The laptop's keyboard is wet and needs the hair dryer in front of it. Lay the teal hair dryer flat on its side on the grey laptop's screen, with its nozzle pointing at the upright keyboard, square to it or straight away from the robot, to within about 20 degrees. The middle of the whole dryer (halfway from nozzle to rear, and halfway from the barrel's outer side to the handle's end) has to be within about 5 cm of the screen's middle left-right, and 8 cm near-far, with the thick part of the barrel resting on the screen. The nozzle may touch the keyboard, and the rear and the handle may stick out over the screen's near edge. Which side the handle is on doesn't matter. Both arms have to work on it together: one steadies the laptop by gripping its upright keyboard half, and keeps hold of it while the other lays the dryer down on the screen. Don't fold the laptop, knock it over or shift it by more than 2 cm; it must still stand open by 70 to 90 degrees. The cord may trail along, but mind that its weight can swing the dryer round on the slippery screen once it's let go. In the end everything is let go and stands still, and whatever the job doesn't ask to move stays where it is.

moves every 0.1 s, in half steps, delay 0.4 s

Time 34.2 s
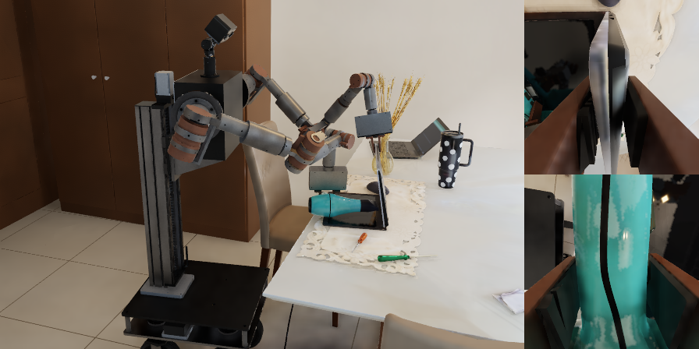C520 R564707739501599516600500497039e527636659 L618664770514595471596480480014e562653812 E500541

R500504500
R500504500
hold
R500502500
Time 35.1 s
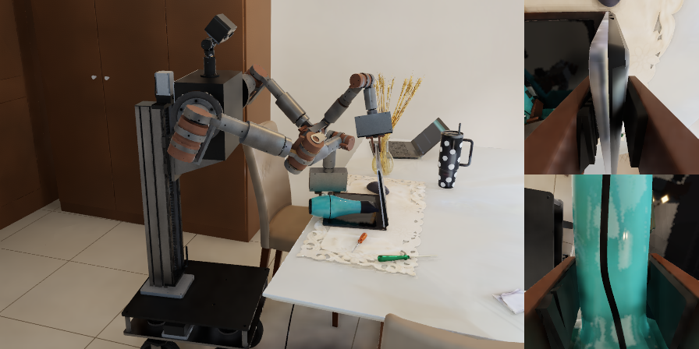C520 R564709740501599516600499497039e527637660 L618664770514595471596480480014e562653812 E500541

R500504500
R500504500
R500500500
hold
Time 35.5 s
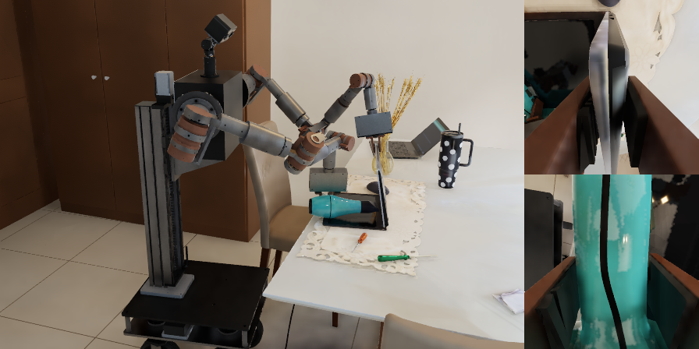C520 R564709740501599517600499497039e527637660 L618664770514595471596480480014e562653812 E500541

hold
hold
hold
hold
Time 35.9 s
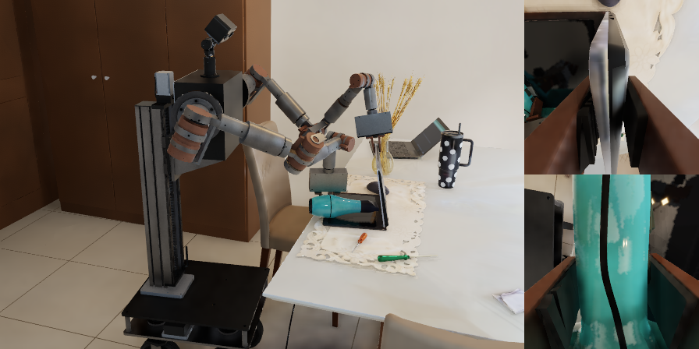C520 R564709740501599517600499499039e527637660 L618664770514595471596480480014e562653812 E500541

hold
hold
R500500500500500500514
hold
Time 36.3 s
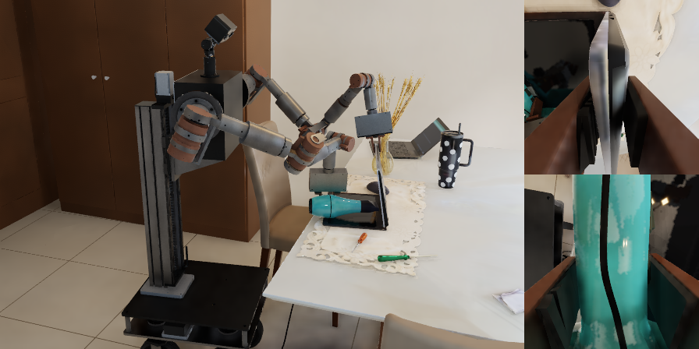C520 R564709740501599517600499499039e527637660 L618664770514595471596480480014e562653812 E500541

R500500500500500500496
R500500500500498500488
hold
hold
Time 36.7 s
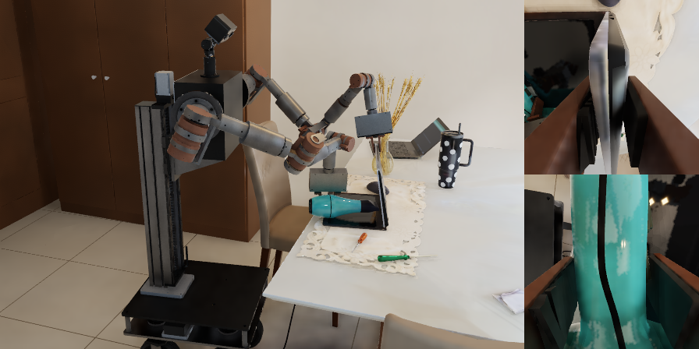C520 R564710740501599517600499498048e527637660 L618664770514595471596480480014e562653812 E500541

hold
hold
hold
hold
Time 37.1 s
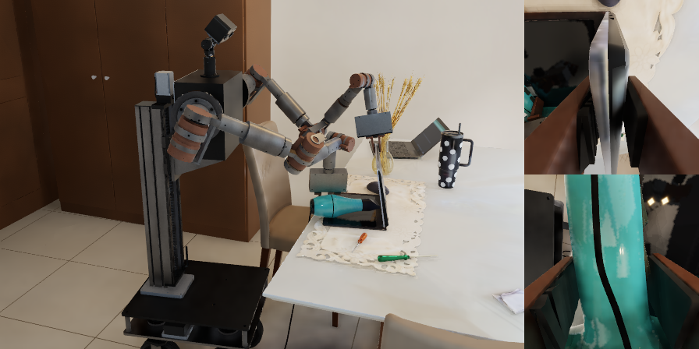C520 R564710740501599517600500498042e527637660 L618664770514595471596480480014e562653812 E500541

hold
hold
hold
R500498500500500500511
R500498500500500500511
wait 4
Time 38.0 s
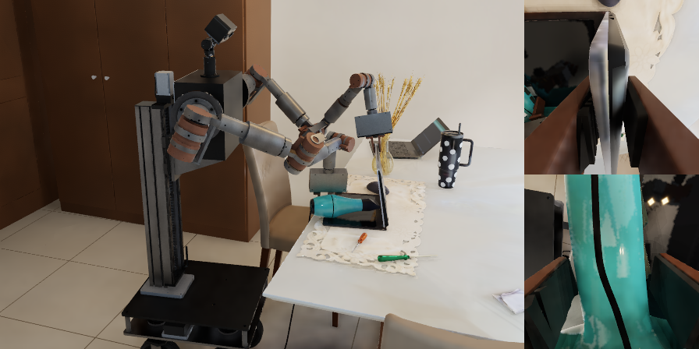C520 R564710740501599517600500498051e527637660 L618664770514595471596480480014e562653812 E500541

R500498500500500500519
R500498500500500500519
hold
hold
hold
